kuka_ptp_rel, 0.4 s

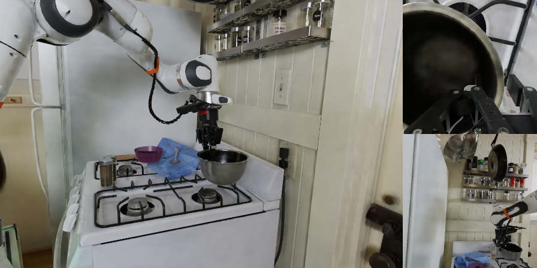R joints 7 25 -5 -93 -8 114 11, 659 -9 135, -5 -17 -98, 10 98 -17, 35. Camera 74 -656 361, 63 75 -18, 77 -64 4

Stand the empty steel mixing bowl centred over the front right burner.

PTP_REL {A1 -0.04, A2 -0.06, A3 0.07, A4 -0.11, A5 -0.05, A6 0.20, A7 0.02}
GRIP(0.0)
